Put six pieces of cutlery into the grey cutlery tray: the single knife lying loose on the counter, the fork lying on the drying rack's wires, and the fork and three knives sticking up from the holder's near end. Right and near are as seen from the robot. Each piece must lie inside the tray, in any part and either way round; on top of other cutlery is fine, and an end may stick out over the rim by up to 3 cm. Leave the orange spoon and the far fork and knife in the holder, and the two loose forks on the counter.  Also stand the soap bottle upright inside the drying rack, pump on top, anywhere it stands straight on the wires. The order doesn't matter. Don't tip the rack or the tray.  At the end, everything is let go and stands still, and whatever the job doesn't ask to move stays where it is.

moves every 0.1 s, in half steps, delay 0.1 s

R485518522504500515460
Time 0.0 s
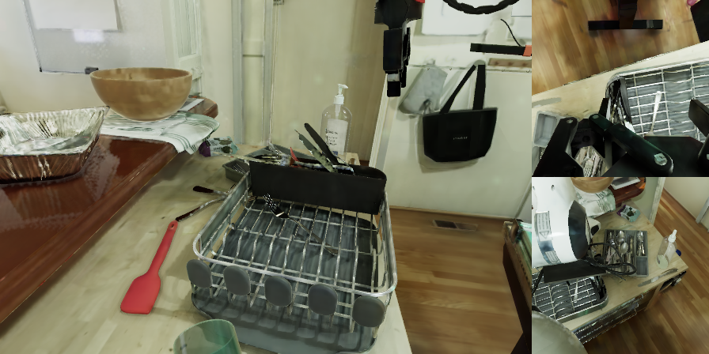C527 R560532396517598492456500410085e655441349

R469534541506502529460
R471536542505502531460
R472542549506500538468
R468544553506500543478
R475534543506500538488
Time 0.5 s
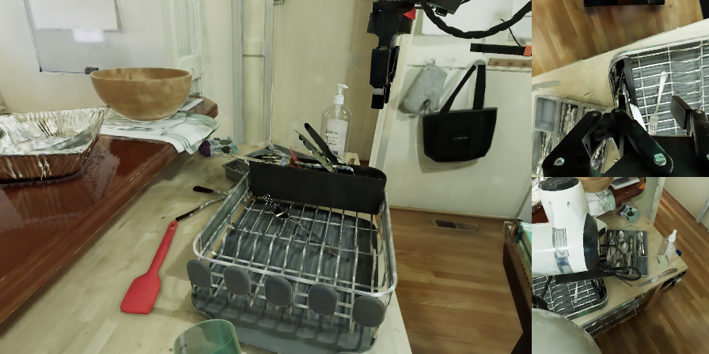C527 R553539404500600497455497411042e656441350

R475536548507500541500
R470536548507500546500
R474530541507500541500
R478530541507500537500
R478526536507498532500
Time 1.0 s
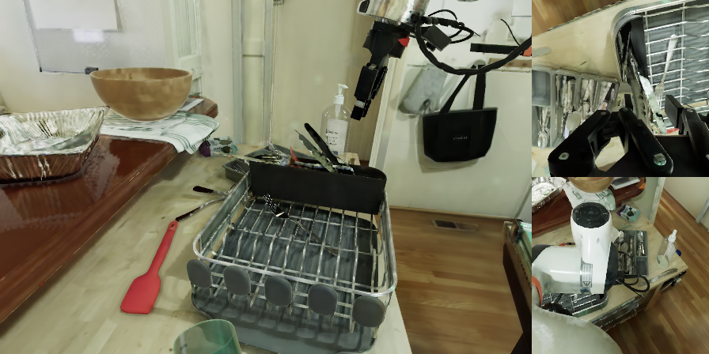C527 R548547413477597501455490411039e657441351

R475522533506498529500
R476522531505498527500
R479520525505498522500
R481518522505498518500
R482514520504498515500
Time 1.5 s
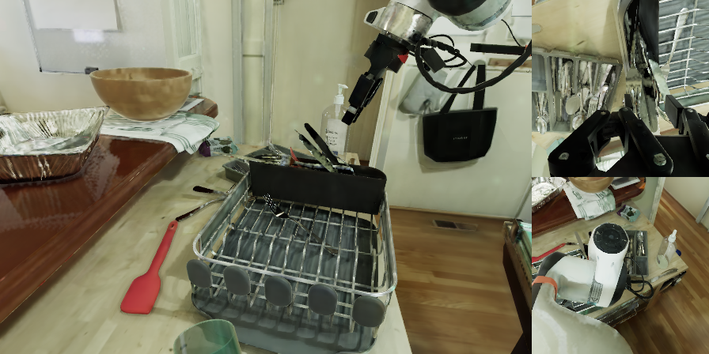C527 R545550418462593504456486411039e656441353

R482512518505498513500
R484512519505498513500
R486512520505498513500
R487512518506498512500
R491508514505498509500
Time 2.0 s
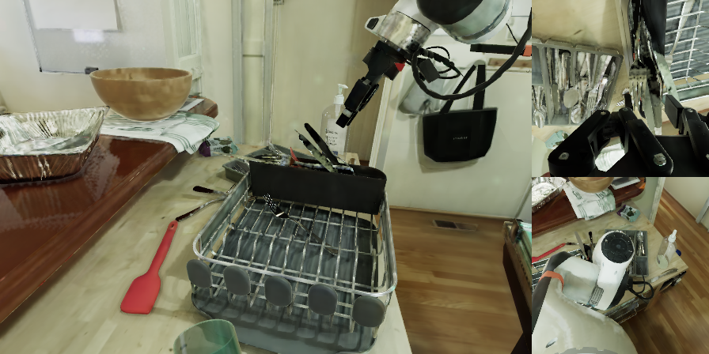C527 R542552420456590504457484411039e654441355

R493504510504498506500
R495502506
R497500507
R497500507
R497500507
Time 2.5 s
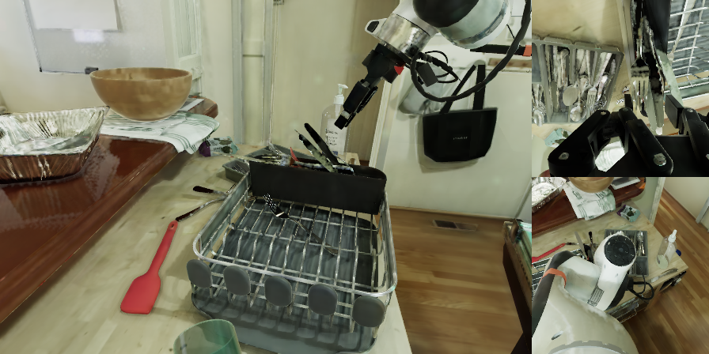C527 R542553421455589505458483411039e653441356

R497500505
hold
hold
hold
hold
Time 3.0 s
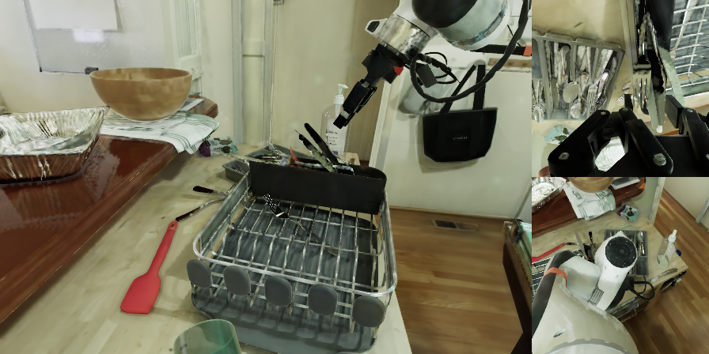C527 R542553422454588506459484410039e653441356

hold
R490518502
R483532503
R478542505
R477544507
R476536508
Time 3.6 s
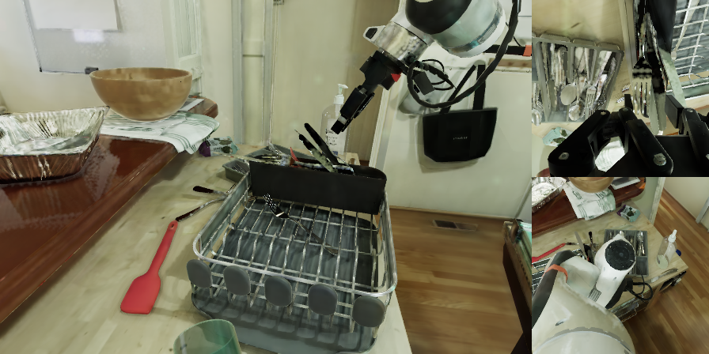C527 R540558421453588505458483411039e649442357

R477526511
R479518512
R479514512
R480512510
R478512509
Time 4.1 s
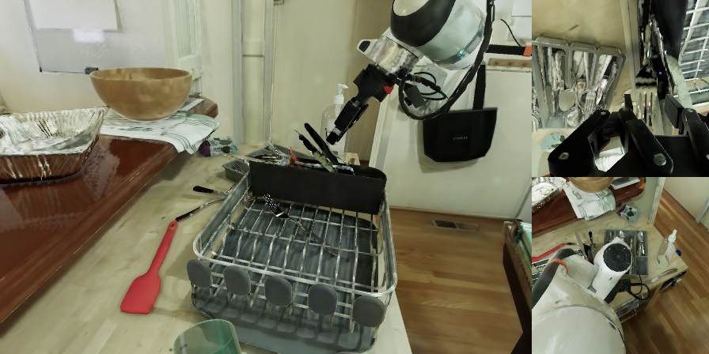C527 R538563422454588505458484411039e643442359

R479512507
R481506507
R485502508
R488498507
R488496506
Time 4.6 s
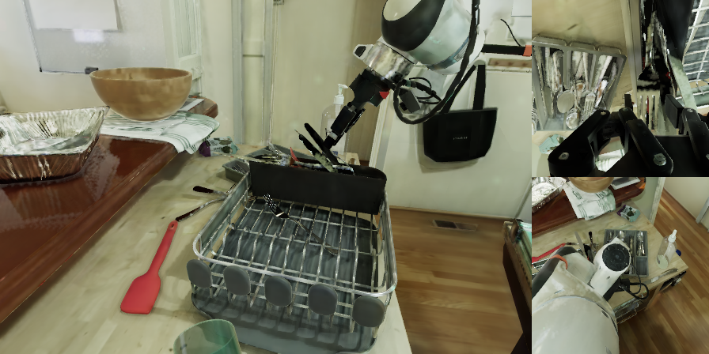C527 R537565422454589506458484410039e640443359

R488494506500500500460
R489494504500500500460
R491496505500500500463
R495498502500500500473
R497500501498502499476
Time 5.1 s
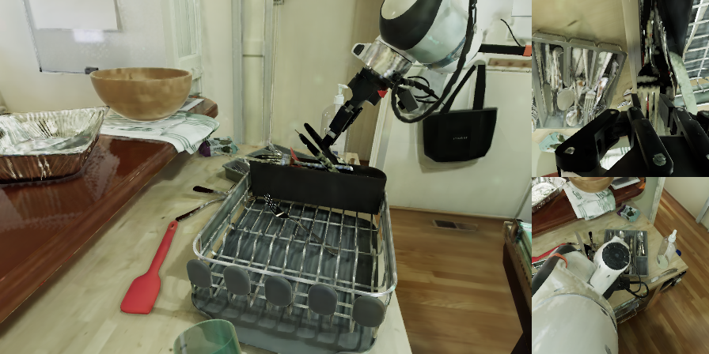C527 R536564423454588506459484410024e639443360

R497500501498502499476
R499500502498502499476
hold
hold
hold
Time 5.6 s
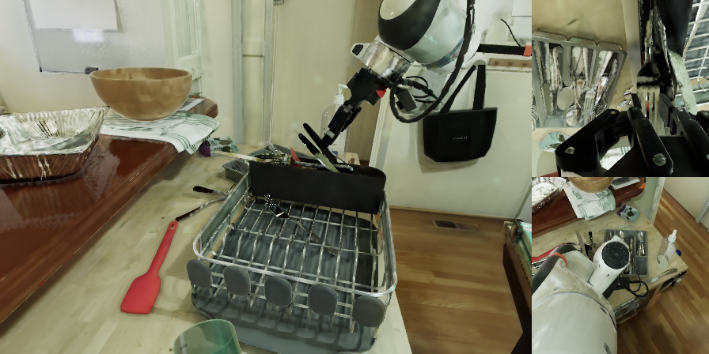C527 R536564423454588506458484411024e639443360

hold
hold
hold
hold
hold
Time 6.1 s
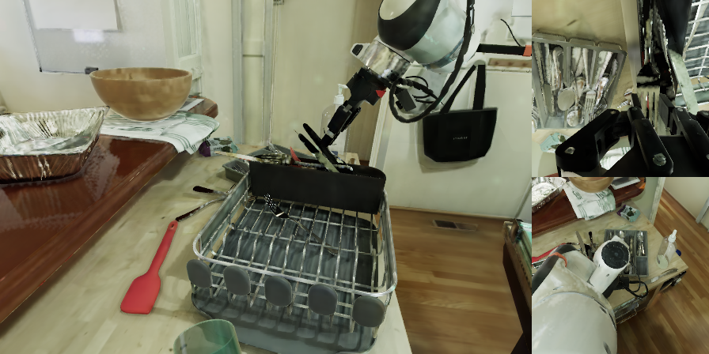C527 R535564423454589506458484411024e639443360

R489476510
R473452518
R459424529
R450406534
R444388538
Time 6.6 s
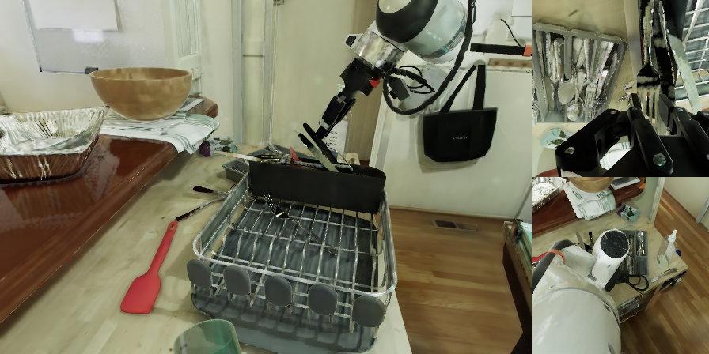C527 R531557427455589506458485411024e639443360

R440376538
R440390547501498498490
R439408553499498493490
R445436549498498490490
R444482557497498483490
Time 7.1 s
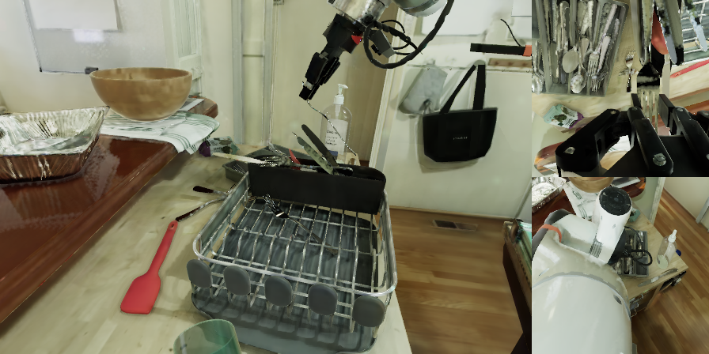C527 R522538435457590505458485411024e636444362

R443522564496498476490
R442546570496496471490
R439558575497496470490
R437560576497496470490
R435558575496496471490
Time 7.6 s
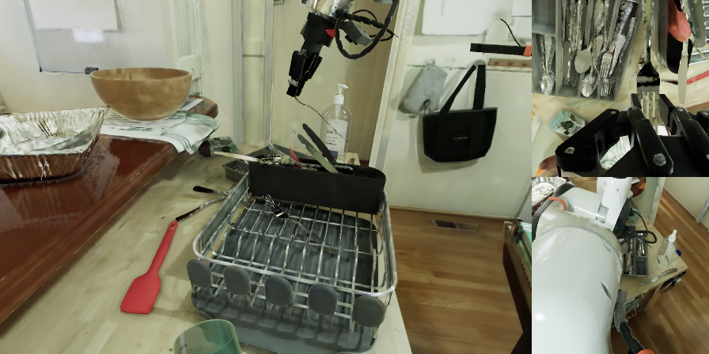C527 R515544447473596502457490410024e621451368

R435562566496496471490
R434566559497496474490
R433570552496496476490
R433576539497496479490
R435580529498496481490
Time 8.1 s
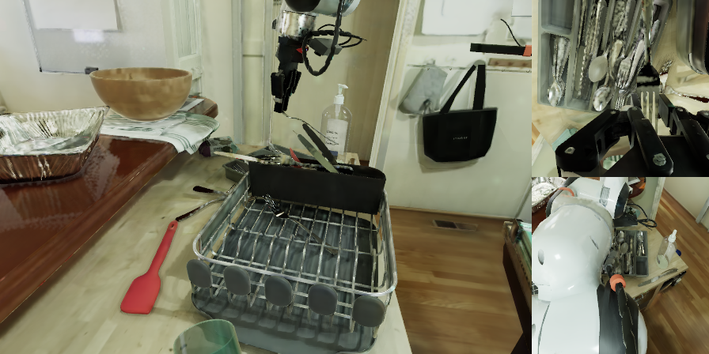C527 R509558458490600499456495410024e603465377

R435582520499496484490
R438584510498496486490
R438584504497496488490
R439582502496496489490
R445584500497496492490
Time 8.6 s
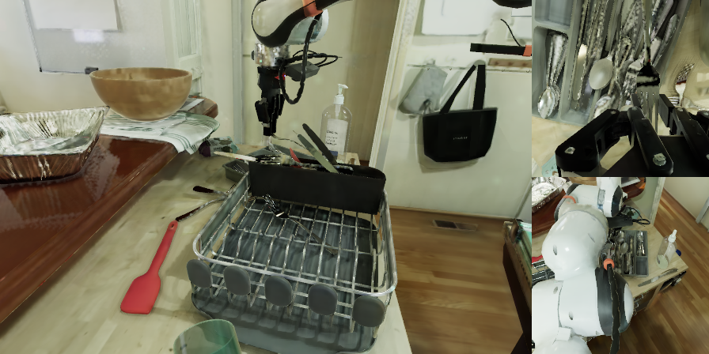C527 R503576461503600498457500410024e591482383

R451580501
R457572497498498499490
R462556495
R466542492
R469530492
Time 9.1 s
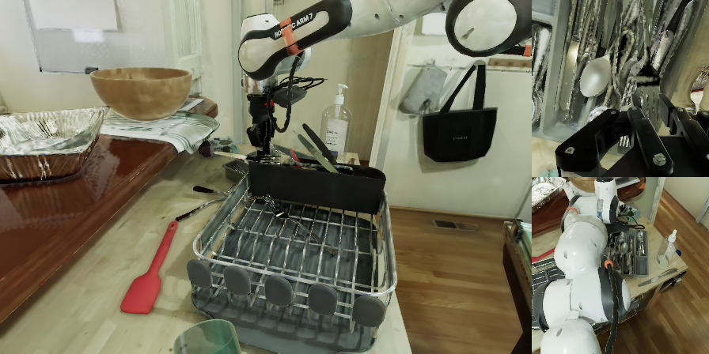C527 R500592462508600498457502410024e586495387

R469522492497498505490
R469516492497498505490
R469514490499498506490
R472512489499498506490
R472510489499498506490
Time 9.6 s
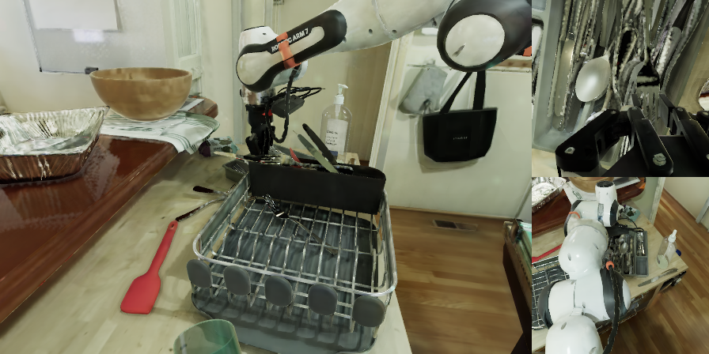C527 R500597462509600498458502409024e585500389

R470510488498498508490
R469508490498498508490
R469504492500498509490
R469498492500498509490
R467494491500498509490
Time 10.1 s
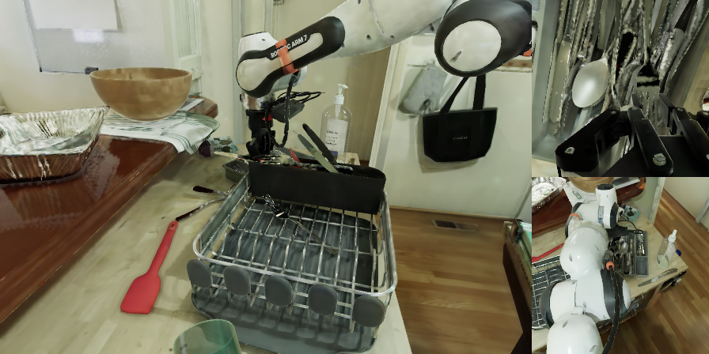C527 R500600462510599497458502409024e585501389

R467492491500498509490
R467492491500498509490
R472494493500498509490
R482498496499498506490
R492500498
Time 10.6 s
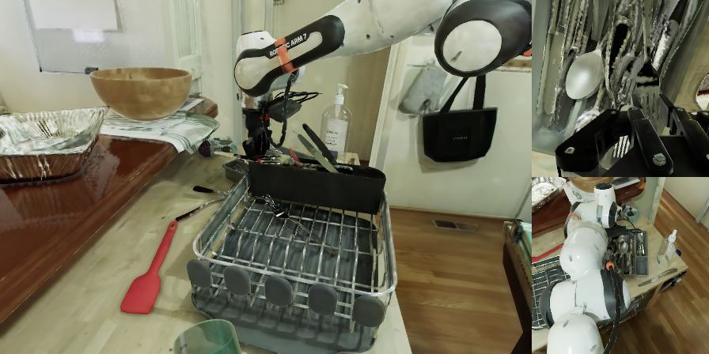C527 R497599461507600498458501409024e584501389

R495502497
R496502498
R497502496
R497502496
R497502496
R497502496
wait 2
R499500497500500500515
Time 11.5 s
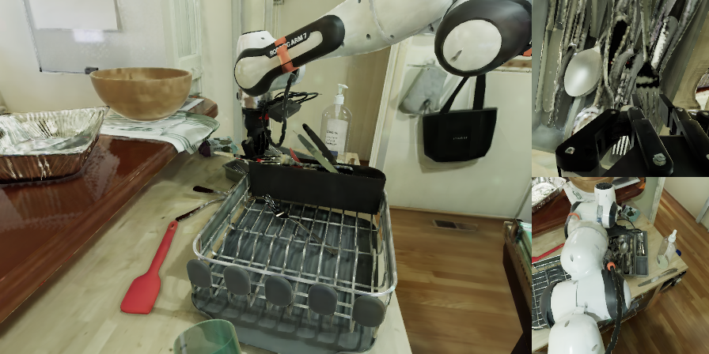C527 R496599461506600497459500409024e585501389

R498498499500500500515
R498478499500500500515
R502458501500500500509
R517422493497496507495
R535392482491492514495
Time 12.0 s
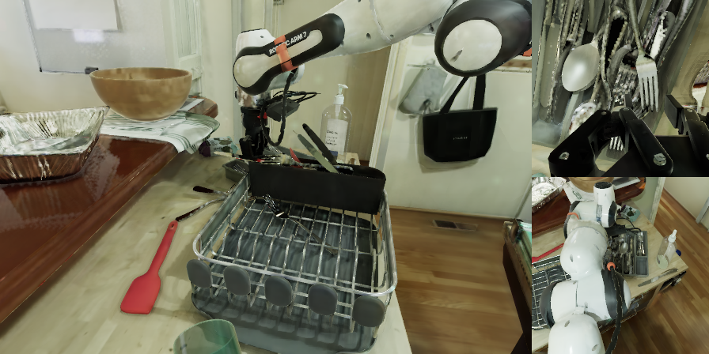C527 R494596461504600498459500409038e586498389

R561368465484486524500
R585356448478482532500
R582392449480486524500
R593396436479484525500
R595398426477480529500
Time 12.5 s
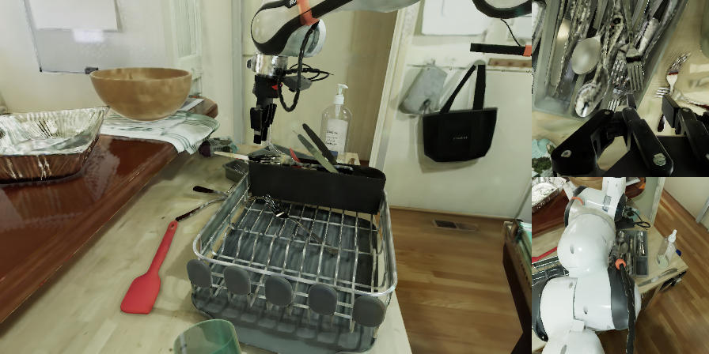C527 R499575459488599490468487406033e595479387

R603394421476478535500
R614384419474476541500
R598412434482482529500
R605424433483482532500
R609434426480478533500
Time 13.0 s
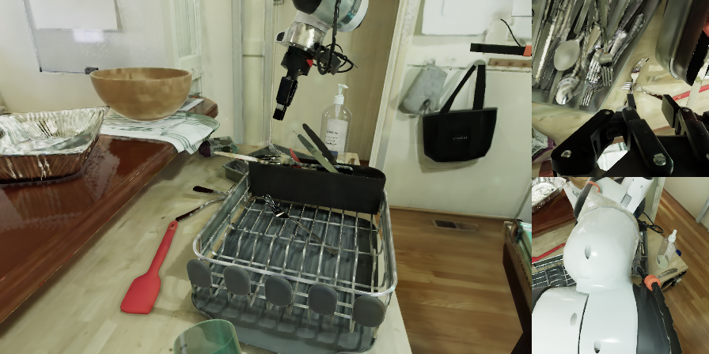C527 R511557452468592476484470406033e611462384

R613444421478476536500
R620446425477476538500
R609454430480480533500
R602462422480478533500
R589470416480478533500
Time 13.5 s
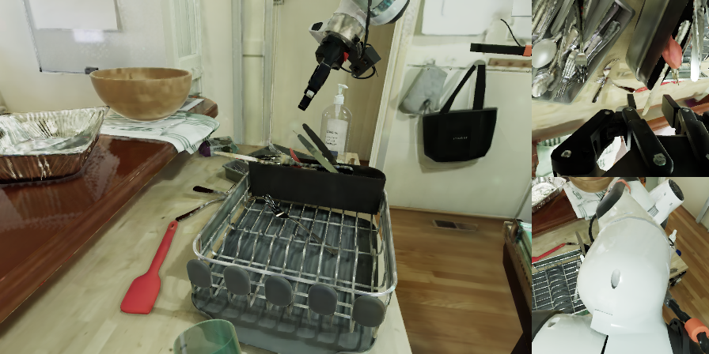C527 R526549446453580463504460409033e624453380

R575478418480480528500
R553492421484484524500
R533502427487488518500
R520506430489490514500
R515506436490490511500
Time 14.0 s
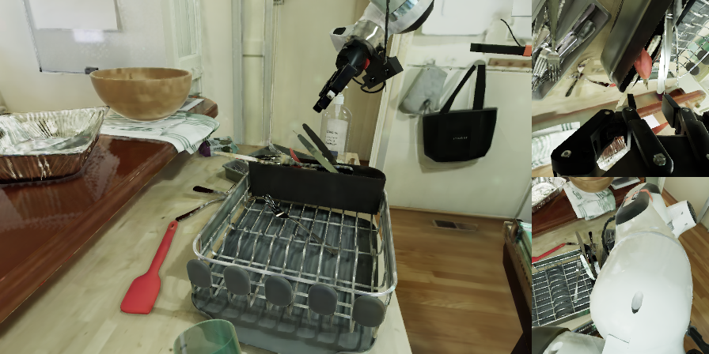C527 R532549437446570453517455413033e629450378

R516502443491492509500
R516500452491494509500
R517498455492494507500
R518498458492494507500
R518500458492494507500
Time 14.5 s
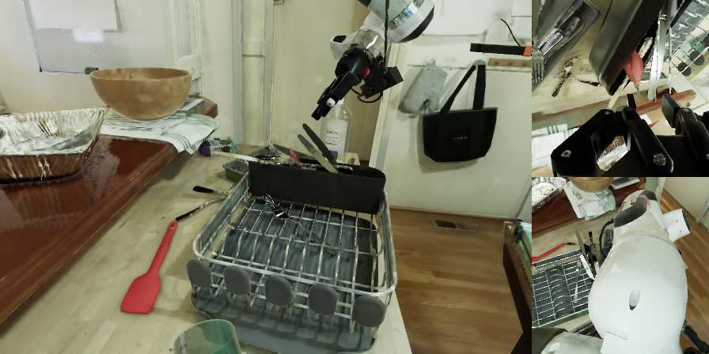C527 R531551432445567450521454414033e629450378

R516498461492496507500
R518494467493496505500
R518492471494496504500
R519490474494496504500
R518490476494498504500
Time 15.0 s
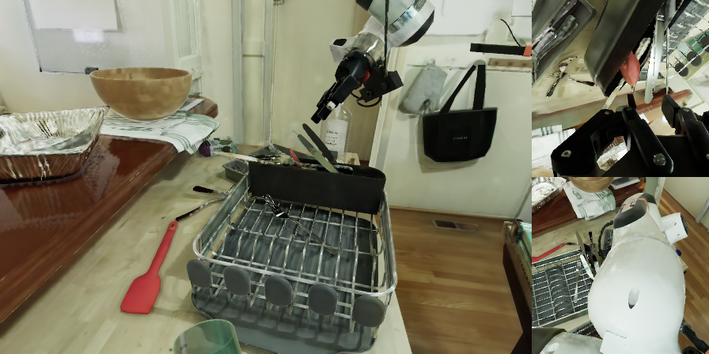C527 R531552430444566449523454415033e629450378

R520490476494498504500
R519490478
R517490484
R511492490
R504494495
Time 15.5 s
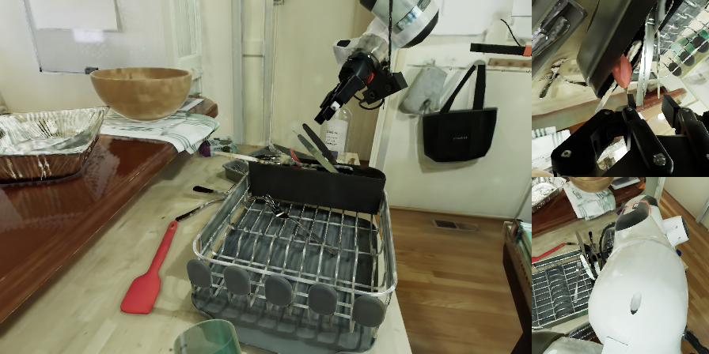C527 R533551427444563447525452416033e630449377

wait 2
R498504504
R498504504
R498504504
R498504504
R498504504
R498504504
R498504504
R498504504
R486518493501500498491
R476528486501498498491
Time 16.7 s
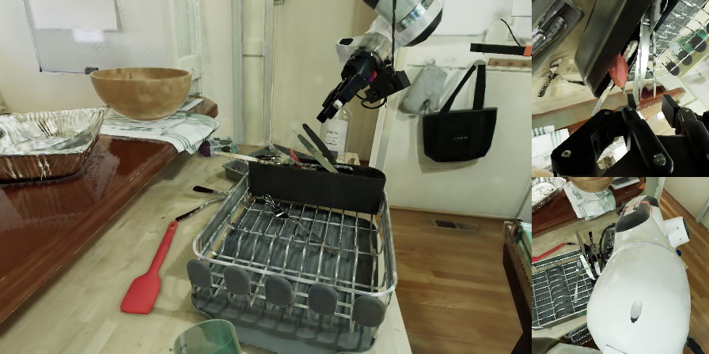C527 R534551427444563447525452416031e630449377

R467534482501498498493
R464536483
R466534488
R469528494
R476520499
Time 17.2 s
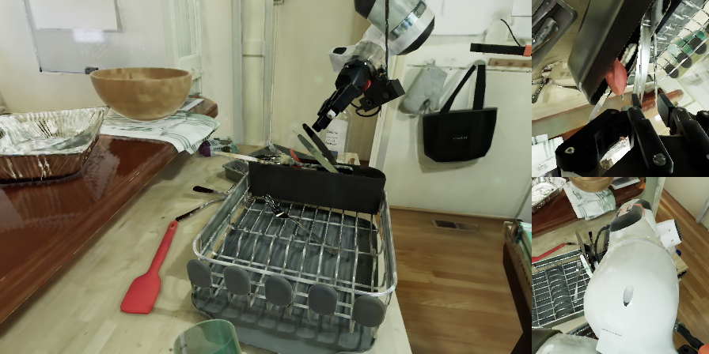C527 R530556422445563445526450418024e628450378

R478516500
R478516500504502500500
R477516498506502501500
R475518497506502501500
R479516499504502500500
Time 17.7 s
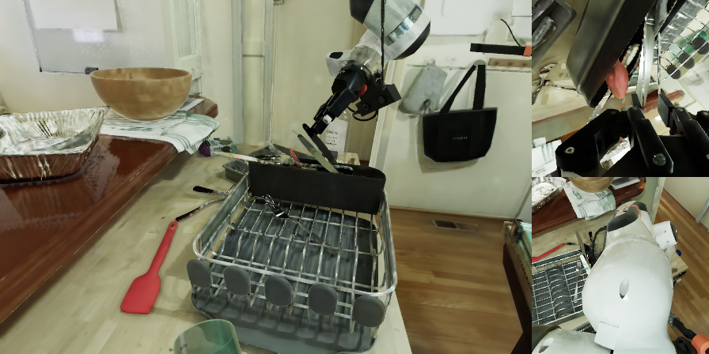C527 R528558421445562445526450417024e627451378

R484514501
R488510503505502498500
R488508506507502499500
R488506506506502501500
R488506506506502501476
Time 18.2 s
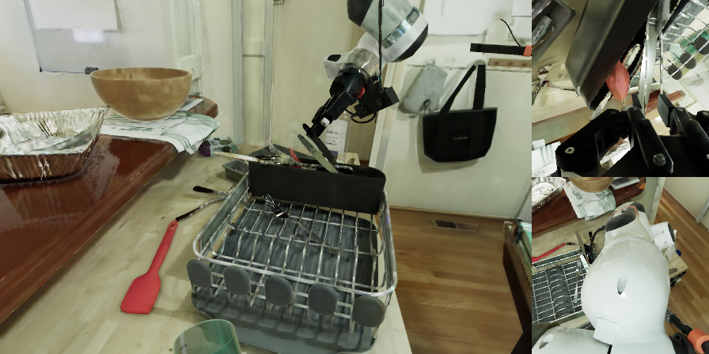C527 R527559421445563445525450417024e626451378

R490504502504502500476
R495504502503502499479
R497502501501502498489
hold
hold
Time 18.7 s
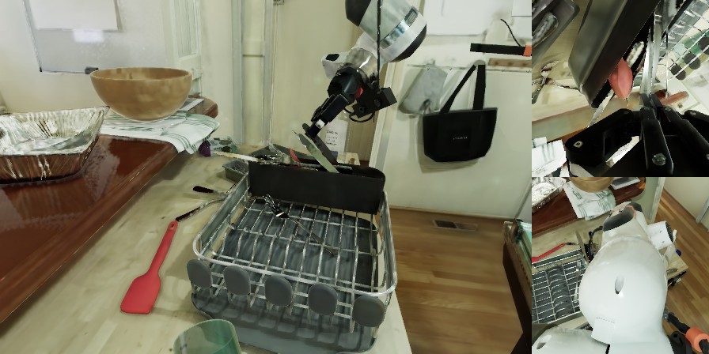C527 R526559421444564446525452416003e626451378

hold
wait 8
R485478504
R468454507
R445422513
R428394516
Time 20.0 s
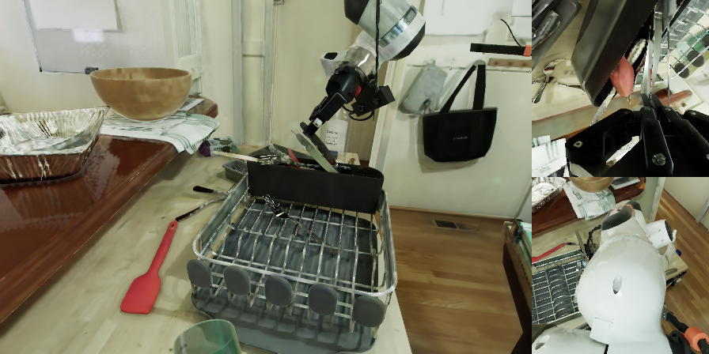C527 R523557423443564448523452415003e625451378

R417374520
R415368519498494499497
R426362515496492498497
R436360514495490497497
R459400540500500487497
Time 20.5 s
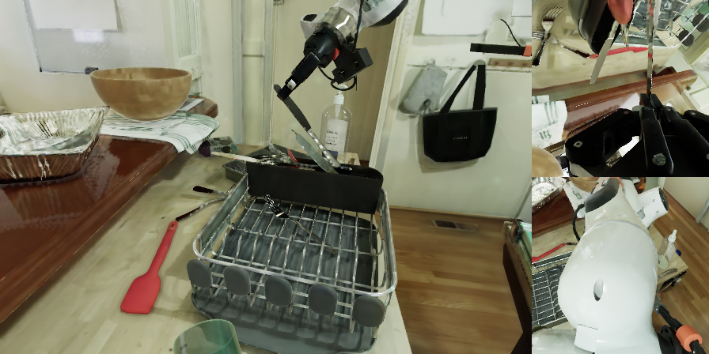C527 R506534426441564451522454414003e624452377

R477442567505512476497
R494494586509520467497
R501526596513524464497
R502532579512520470497
R500538578512522470497
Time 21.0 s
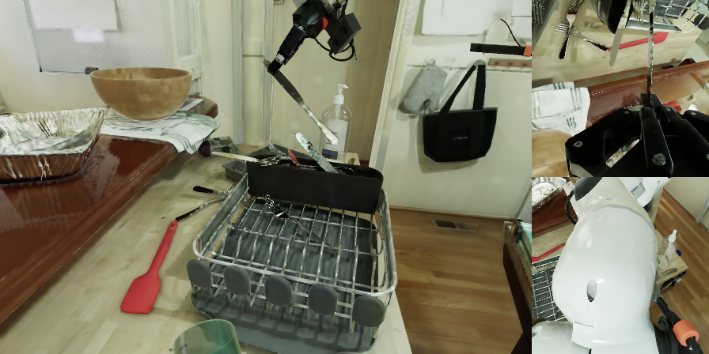C527 R503530439445575463503458409003e621453378

R502538583515524469497
R504530571513520473497
R505530578514522471497
R506532585513524468497
R506528576511520472497
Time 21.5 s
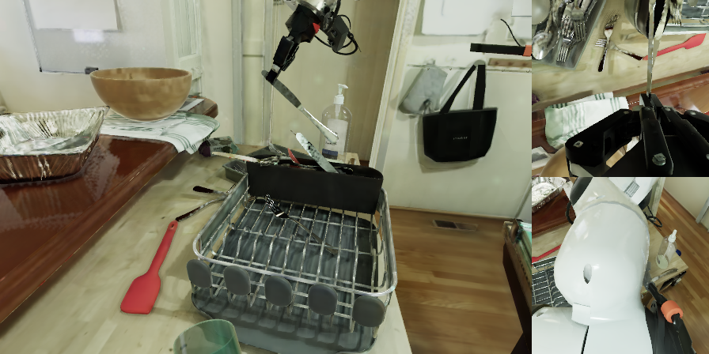C527 R503536452453585478483467407003e616457381

R506534580514522471497
R507540588516526468497
R507536577514522471497
R508542579515524469497
R509550582515524469497
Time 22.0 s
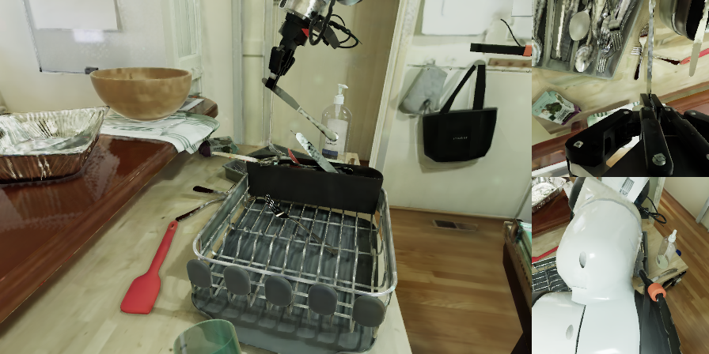C527 R503543464463593491465478409003e610462383

R512550581515524469497
R514560582515524469497
R516568581515524469497
R518572582515524469497
R520578578514522471497
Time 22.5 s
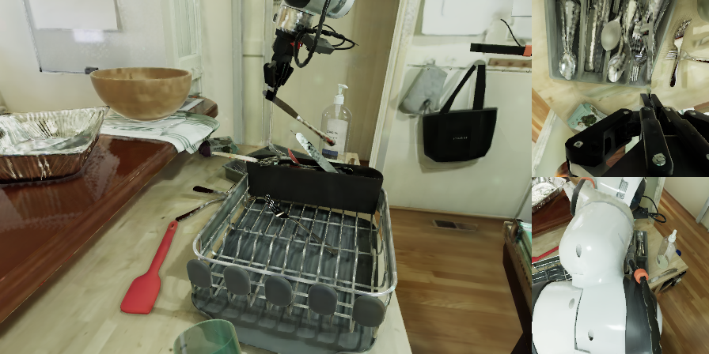C527 R504554475477597503449491415003e602471386

R521582577514522471497
R522582575513520473497
R523582573515520474497
R523582571515520474497
R525582568515518474497
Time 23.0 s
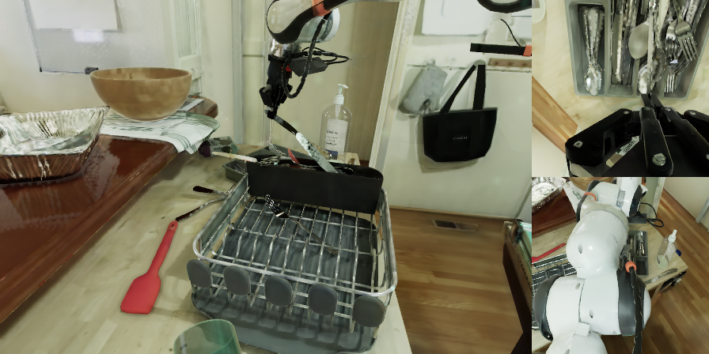C527 R506571485489599512438503422003e595483390

R521584557511514477497
R519588544509510482497
R518588537507506486497
R518562531506504487497
R517552528505504489497
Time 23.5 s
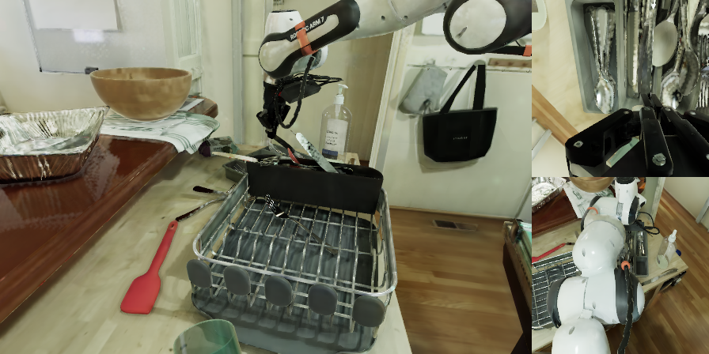C527 R506588490496599516434509426003e590495394

R516540527503502490497
R516536527503502490497
R516530527503502490497
R517530526502502492497
R516528523502502492497
